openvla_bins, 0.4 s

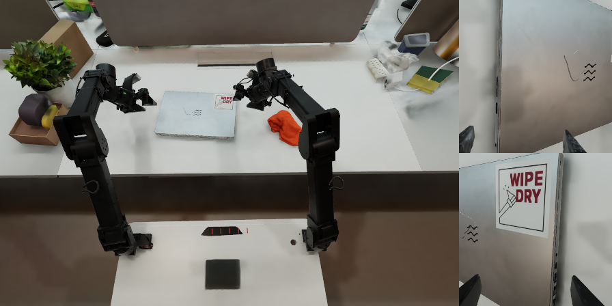R 47 -200 980, -52 11 84, 83 30 48, 62. L -317 -182 975, 54 13 83, 84 -21 -51, 62. Camera 871, 0 -47 -88

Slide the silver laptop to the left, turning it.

121 133 147 119 125 126 179 132 133 145 116 132 130 178
